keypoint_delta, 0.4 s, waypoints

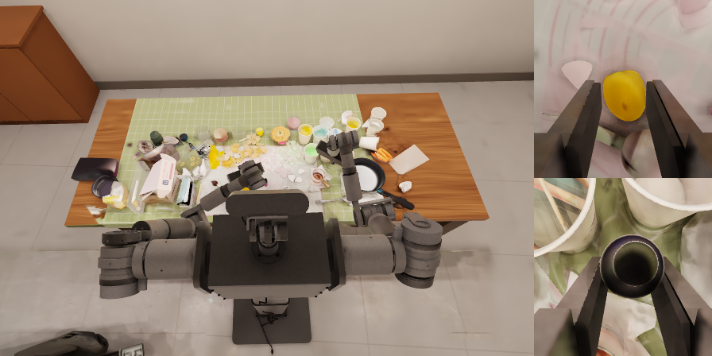R 303 1160 720, 22 92 31, 82 -1 -58, 19. L -126 1156 618, -14 94 31, 92 1 40, 21. Camera 1255, -1 88 47, 100 2 0

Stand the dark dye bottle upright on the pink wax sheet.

R499495498503499499495500505 L500500500496499498504499502
